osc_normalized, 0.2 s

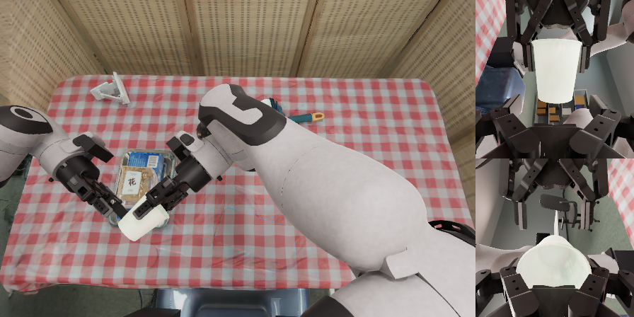R 328 174 258, -71 70 -7, 8 -2 -100, 66. L 326 236 257, -63 -77 -4, -8 1 100, 85. Camera 235 -27 863, 36 2 -93, 5 -100 0

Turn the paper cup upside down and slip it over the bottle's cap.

[0.000, 0.000, 0.000, 0.000, 0.000, 0.000, -0.55, 0.000, 0.000, 0.000, -0.004, -0.001, -0.003, -0.99]
